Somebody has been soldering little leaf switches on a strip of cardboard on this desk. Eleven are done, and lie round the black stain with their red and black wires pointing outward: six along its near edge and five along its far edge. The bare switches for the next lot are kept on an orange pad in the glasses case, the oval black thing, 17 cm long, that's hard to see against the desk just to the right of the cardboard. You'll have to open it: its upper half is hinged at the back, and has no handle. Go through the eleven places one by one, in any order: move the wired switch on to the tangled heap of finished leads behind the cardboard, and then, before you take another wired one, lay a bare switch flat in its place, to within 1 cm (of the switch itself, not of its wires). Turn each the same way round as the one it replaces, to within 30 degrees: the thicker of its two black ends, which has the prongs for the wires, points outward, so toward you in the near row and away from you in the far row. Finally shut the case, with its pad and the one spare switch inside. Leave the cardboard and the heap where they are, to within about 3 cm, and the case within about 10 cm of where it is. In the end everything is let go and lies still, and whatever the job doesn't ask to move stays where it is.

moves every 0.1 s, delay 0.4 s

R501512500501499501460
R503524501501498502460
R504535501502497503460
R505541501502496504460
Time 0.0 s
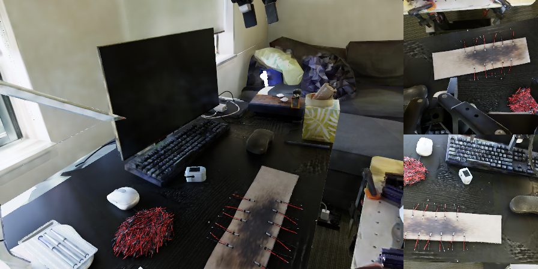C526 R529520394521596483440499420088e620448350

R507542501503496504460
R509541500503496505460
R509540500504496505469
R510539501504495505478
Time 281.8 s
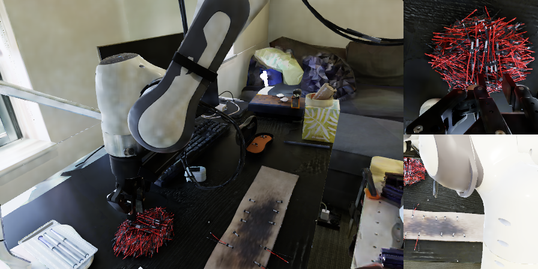C526 R456614373495600502463500407026e552477365

hold
hold
hold
hold
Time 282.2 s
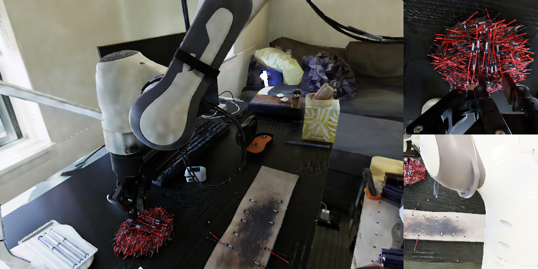C526 R457613373495600502463500407026e553476365

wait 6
R500500508e500500503
R505497530501500499500e503498510
R515494564501501499500e509495522
R530489600501501497500e516491534
R550485632501501496500e526487544
R544487601500500496500e522488533
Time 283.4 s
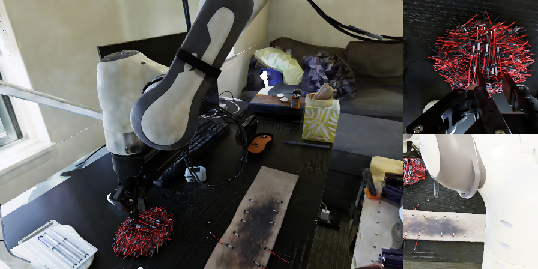C526 R458613375495600502462500408026e554475367

R560485607500500496500e528486534
R578483611499499495500e535484533
R563486580498499496500e528486523
R583483593497500496500e535485526
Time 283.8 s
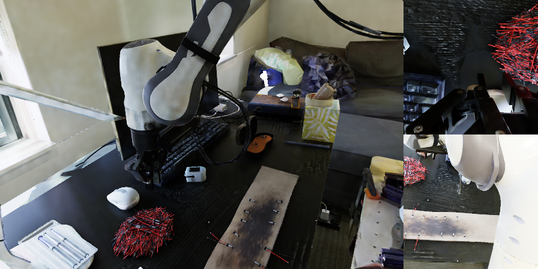C526 R467611409497600505458503409026e558473377

R600481596496500496500e542484526
R579486568496499497500e532487517
R594484571495500498500e538486518
R603484564495500499500e541486514
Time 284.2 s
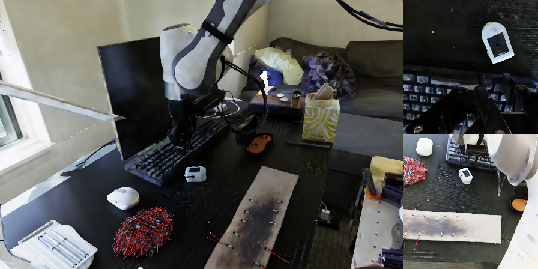C526 R487607440501600505456505410026e568470387

R613483561494501499500e544485512
R612483553495501500500e543486509
R594485537495500501500e536488505
R561488518496499501500e524491500
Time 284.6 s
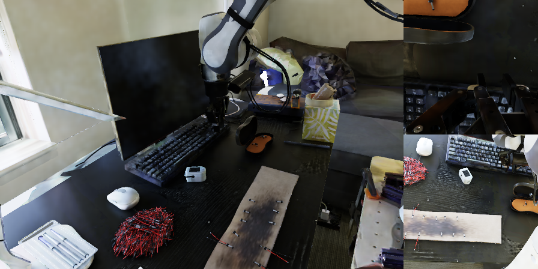C526 R516603467505600504454505411026e579466395

R527493502496498501500e511494497
R504496494497498502500
R494498492497498502500
R494498493497498502500
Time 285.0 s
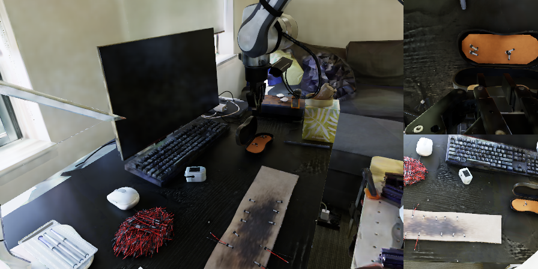C526 R550599484506600501451504413026e590463398

R495498494498498502500
R496498495498498502500
R497498496
R499498497
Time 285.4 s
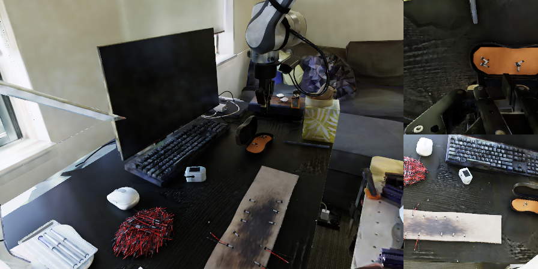C526 R552598484506600500451503413026e592463398

hold
hold
R502500501
hold
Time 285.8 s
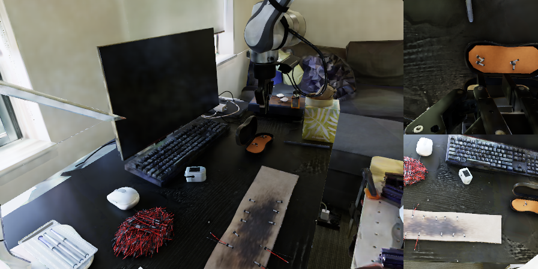C526 R550598482505600498453501412026e592462398

hold
hold
hold
hold
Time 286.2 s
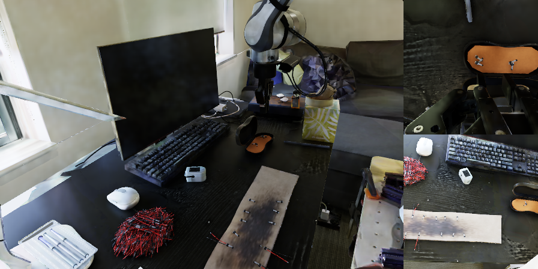C526 R551598482505600498453501412026e592462397

R502510502500495500489
R505521503499489500489
R508530504499485500492
R508538508500483501500
R508542511501482501500
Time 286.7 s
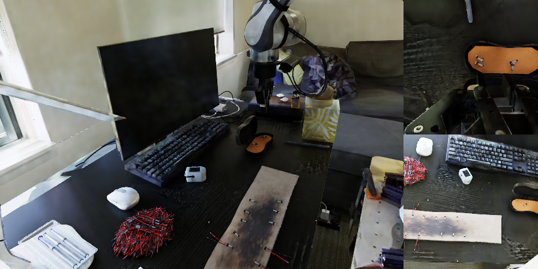C526 R551598482505600498454501411023e592462398

R507543512501481502500
R503541511501481502500
R500538511501482502500
R497530511502485501500
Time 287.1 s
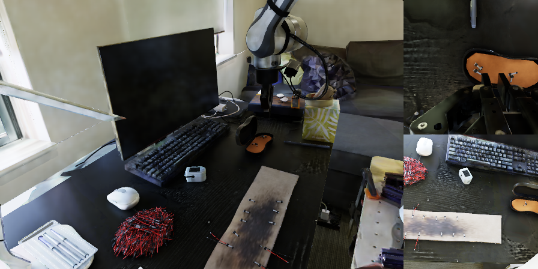C526 R554605481506600496468498405015e591465401

R495526511502490501500
R493522512503494501500
R493518513503497502500
R493517513503498502500
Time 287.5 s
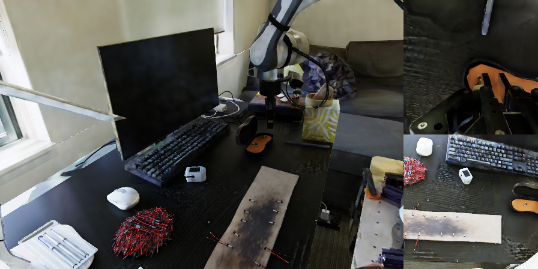C526 R556615481506600496485497401015e590468405

R494517513503498501500
R494514513502499501500
R493514513502499501500
R493513513503499501500
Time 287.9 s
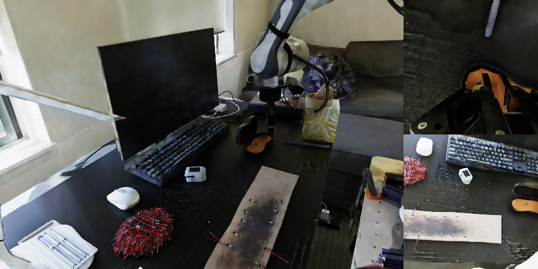C526 R556618481506600496489497401015e590471408

R493513513503499501500
R494512512503499501500
R494512512503499501500
R494511512503499501500
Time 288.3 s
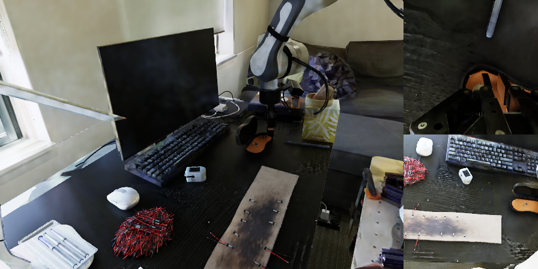C526 R556620481506600496489497401015e589472409

R494510512503499501500
R494510512
R494510512
R494509510
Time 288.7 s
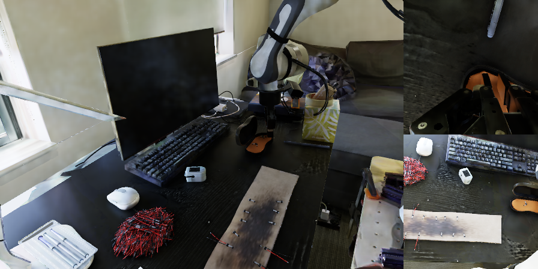C526 R556621481506600496489497401015e589473409

R496508507
R497505504
R498501502
hold
